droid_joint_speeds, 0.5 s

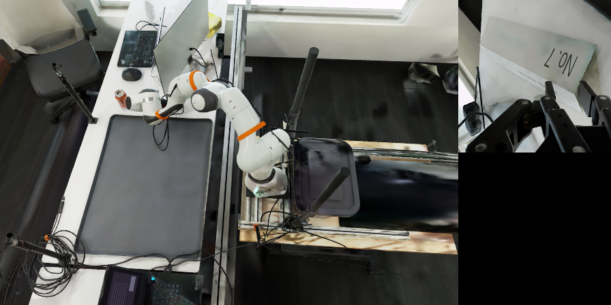R joints -50 64 34 -73 -73 91 63, -498 452 41, 55 48 -68, -62 -31 -72, 32. Camera -101 -597 1481, -4 46 -89, 100 7 0

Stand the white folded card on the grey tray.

[0.02, -0.01, -0.02, 0.00, 0.02, 0.01, 0.00, 0.64]
